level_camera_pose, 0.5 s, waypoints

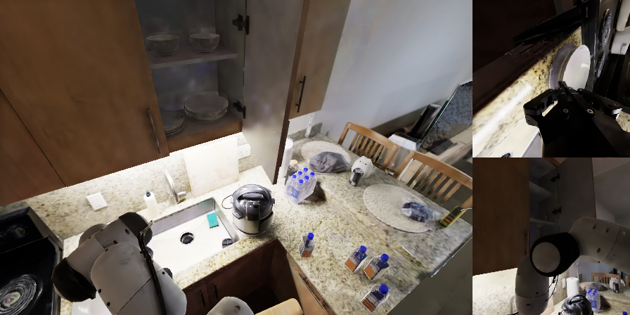R -506 1136 380, -71 71 1, -71 -71 1, 5. Camera 1199, 0 62 78, 100 -1 0
R374784345429571501429429501005

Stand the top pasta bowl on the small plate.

R373784345429571501429429501024
